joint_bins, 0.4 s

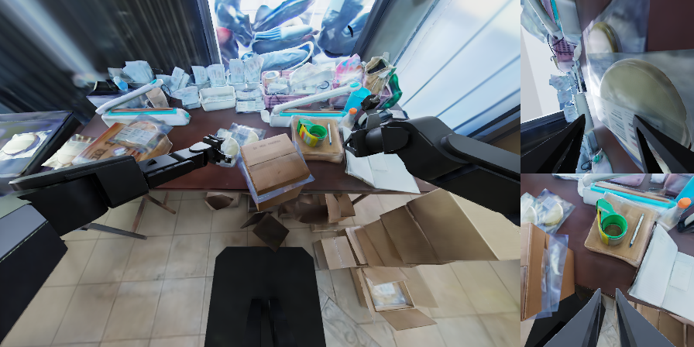R joints -40 57 60 -122 -60 -43 57, 526 -242 239, 55 15 -82, 27 -96 0, 19. L joints 44 -35 -80 63 -24 1 -6, 677 200 55, 77 -37 -52, -47 22 -86, 61. Torso joints 44. Base. Camera 219 23 596, 50 1 -87, 1 -100 0

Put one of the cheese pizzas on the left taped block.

128 128 128 128 128 128 128 51 120 103 128 154 136 117 116 157 128 128 128 128
